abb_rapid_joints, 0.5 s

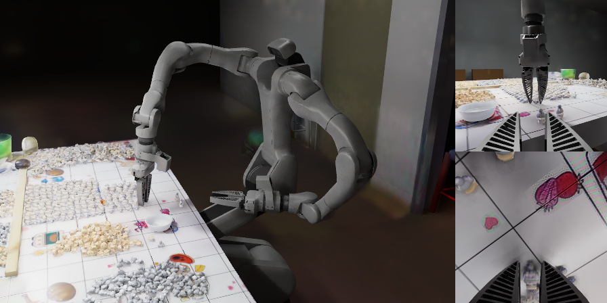R joints 21 -12 -127 -87 18 -11 59, 264 -22 20, 9 -8 -99, 57 82 -1, 27. L joints 114 67 58 -110 1 -51 52, 21 113 59, 89 -45 2, -45 -89 0, 32. Base. Camera 467 1606 805, -30 -89 -34, -95 31 0
T_ROB_R: MoveAbsJ [20.8,-11.6,-127.4,-87.0,18.4,-11.5,59.2], vmax, fine, tool0;
T_ROB_R: g_MoveTo 27.0;
T_ROB_L: MoveAbsJ [114.2,67.5,57.5,-110.4,0.8,-50.8,52.0], vmax, fine, tool0;
T_ROB_L: g_MoveTo 32.3;
Set_base [0.0,0.0,0.0];

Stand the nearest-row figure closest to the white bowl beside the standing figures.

T_ROB_R: MoveAbsJ [20.8,-11.7,-127.6,-85.2,18.3,-9.6,59.2], vmax, fine, tool0;
T_ROB_R: g_MoveTo 26.5;
T_ROB_L: g_MoveTo 33.2;
Set_base [-0.1,0.0,0.0];
